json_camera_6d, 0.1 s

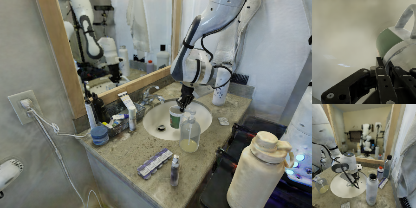R 151 32 926, -14 82 56, -77 27 -58, 8. Camera 497, -1 -86 -50
{"arm": {"position": [0.151, 0.032, 0.926], "rotation": [0.624, 0.511, -0.591, -0.769, 0.271, -0.579], "gripper": 0.008}}

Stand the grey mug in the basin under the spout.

{"arm": {"position": [0.136, 0.046, 0.945], "rotation": [0.617, 0.526, -0.585, -0.773, 0.264, -0.577], "gripper": 0.000}}
